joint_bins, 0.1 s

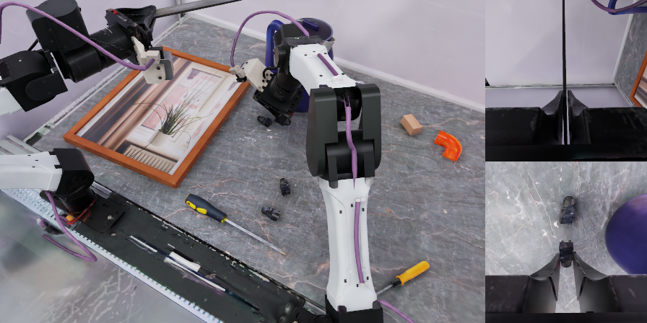R joints 37 136 120 -54 -10 -54, 419 19 57, 17 35 -92, 98 1 19, 19. L joints -27 34 38 -5 -11 90, 274 241 343, 96 -28 -1, -1 0 -100, 5. Camera -205 -227 716, 54 31 -78, 50 -87 0

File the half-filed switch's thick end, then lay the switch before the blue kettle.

128 129 129 128 127 128 0 128 128 128 128 128 128 0
